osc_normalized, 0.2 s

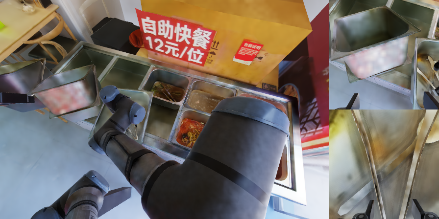R 412 106 51, -13 -7 -99, 45 -89 0, 55. L 377 374 426, 47 0 -88, 3 -100 2, 88. Camera 164 -104 788, 45 2 -90, 1 -100 -1

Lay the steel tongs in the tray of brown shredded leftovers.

[-0.001, 0.000, 0.003, 0.000, 0.000, 0.000, 0.13, 0.000, 0.000, 0.000, 0.000, 0.000, 0.000, -1.00]
